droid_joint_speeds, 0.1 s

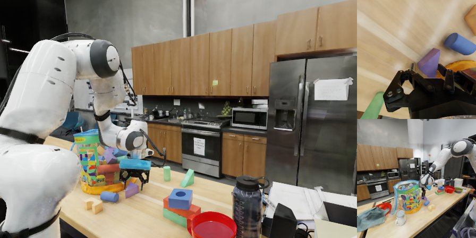R joints 15 25 4 -126 12 149 -26, 512 186 20, -8 11 -99, -54 83 14, 77. Camera -173 -478 490, 86 50 -14, 50 -87 -3

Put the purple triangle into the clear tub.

[0.00, 0.01, 0.01, 0.01, -0.01, 0.00, 0.01, 0.13]
